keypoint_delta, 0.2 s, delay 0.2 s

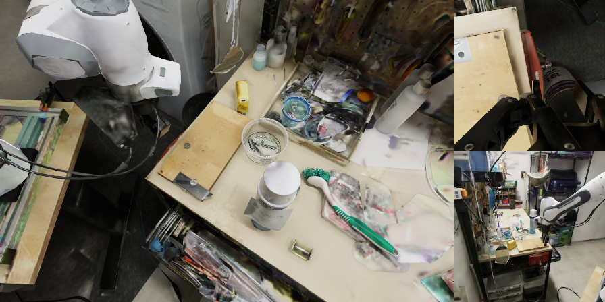R -183 564 349, -5 100 2, -72 -5 69, 42. Camera 651, 0 89 45, 100 0 0

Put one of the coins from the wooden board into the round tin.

R544512491506499513512503484
